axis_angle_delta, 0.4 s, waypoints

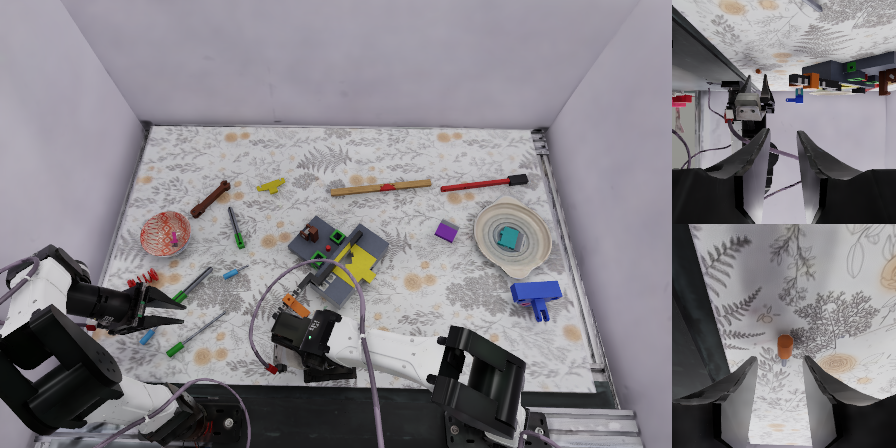R 125 -7 27, -1 -3 -100, 100 10 -2, 36. L 187 332 131, 1 -64 -77, 100 2 0, 23. Camera -5 10 909, 46 2 -89, 2 -100 0

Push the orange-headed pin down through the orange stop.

right position: 0.3 0.3 -0.8; rotation: 0.44 -0.22 -0.87 2.4; gripper: 3.5
left position: 0.0 0.0 0.0; rotation: 0.02 -0.94 0.34 0.1; gripper: 2.3
